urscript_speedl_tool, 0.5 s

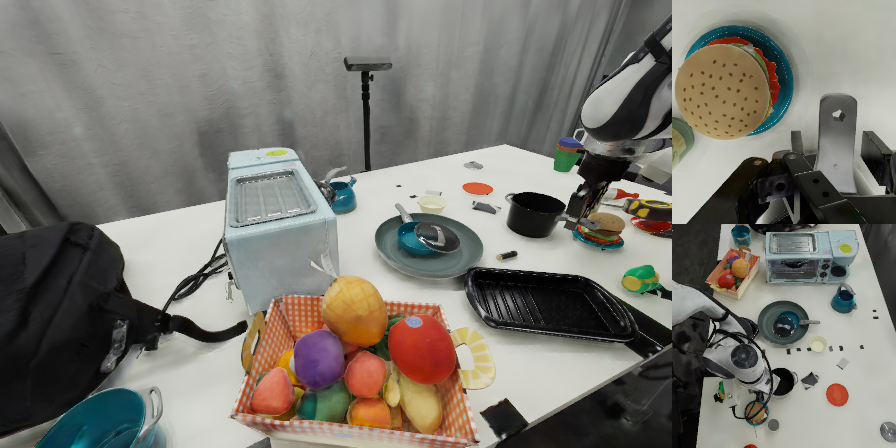R 542 371 543, 0 100 0, -83 0 -55, 48. Camera 434, -3 53 85, 100 6 0

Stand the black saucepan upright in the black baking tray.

speedl(in_tool([0.002, 0.004, -0.020, 0.00, 0.00, 0.00]), a=5)
rq_move(255)
